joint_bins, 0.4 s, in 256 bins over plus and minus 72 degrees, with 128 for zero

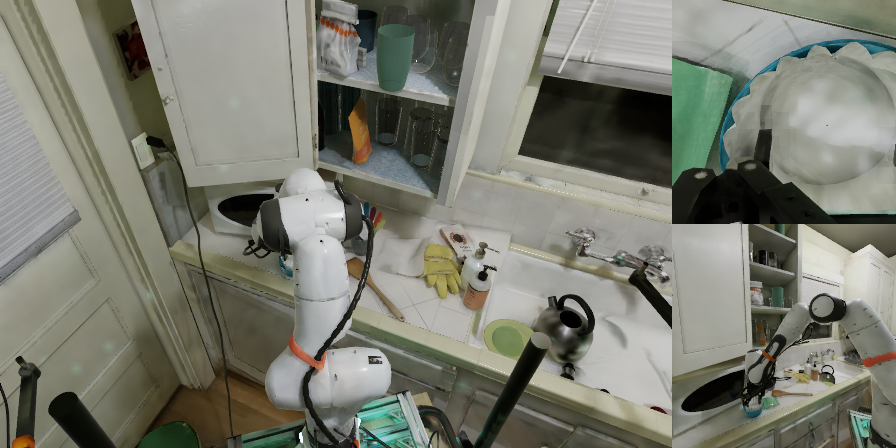R joints -7 29 5 -117 -8 149 32, 614 -21 39, 7 -3 -100, 46 89 0, 71. Camera -440 91 1193, 71 -17 -68, -24 -97 0

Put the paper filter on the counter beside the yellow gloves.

127 118 129 128 131 119 126 255
